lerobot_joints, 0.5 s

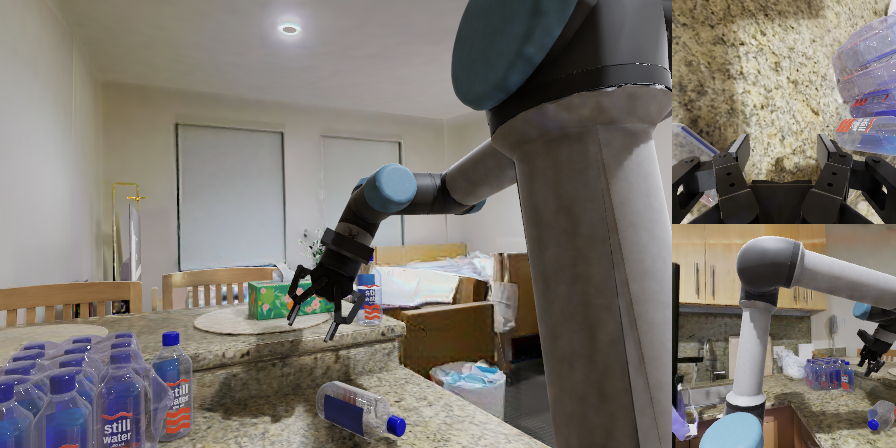R joints -210 -82 94 -91 -60 -169, 559 -26 189, 10 52 -85, 68 59 44, 60. Camera 35 426 357, 71 -70 2, -70 -71 -2
{"j1.pos": -210.1, "j2.pos": -81.7, "j3.pos": 94.5, "j4.pos": -90.9, "j5.pos": -59.9, "j6.pos": -168.6, "grip.pos": 70}

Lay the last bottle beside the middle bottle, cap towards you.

{"j1.pos": -204.2, "j2.pos": -62.7, "j3.pos": 69.4, "j4.pos": -70.7, "j5.pos": -47.1, "j6.pos": -142.9, "grip.pos": 71}
